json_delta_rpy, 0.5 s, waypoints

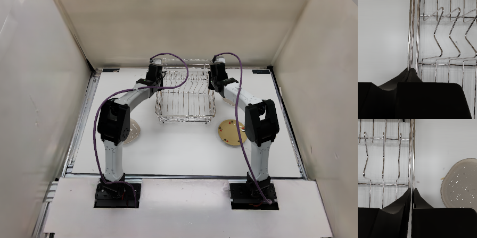R 541 -161 124, 79 0 -61, 0 -100 0, 3. L 543 142 113, 78 -2 -62, -2 -100 1, 3. Camera -168 19 952, 51 1 -86, 0 -100 -1

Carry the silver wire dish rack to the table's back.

{"right": {"position": {"x": -3.7, "y": -1.2, "z": -6.0}, "rotation": {"roll": 0.0, "pitch": 1.3, "yaw": 0.6}, "grip": 0.00}, "left": {"position": {"x": -3.8, "y": 2.4, "z": 0.3}, "rotation": {"roll": 0.5, "pitch": 0.5, "yaw": 0.0}, "grip": 0.00}}
